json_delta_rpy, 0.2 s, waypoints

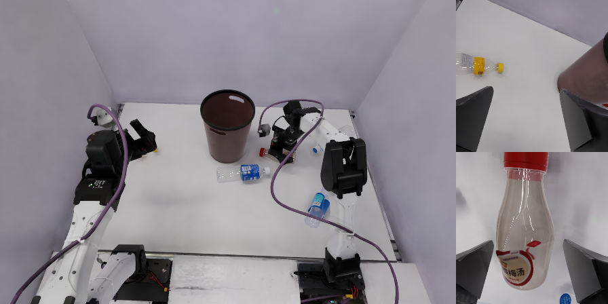R 452 -195 43, 8 30 -95, 98 -21 2, 86. L 326 308 281, 96 6 -28, 17 -92 35, 86. Camera -125 29 874, 57 0 -82, 3 -100 1

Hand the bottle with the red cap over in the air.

{"right": {"position": {"x": -5.0, "y": 0.5, "z": -9.5}, "rotation": {"roll": -0.4, "pitch": 0.9, "yaw": -0.5}}, "left": {"position": {"x": 0.0, "y": 0.0, "z": 0.1}}}
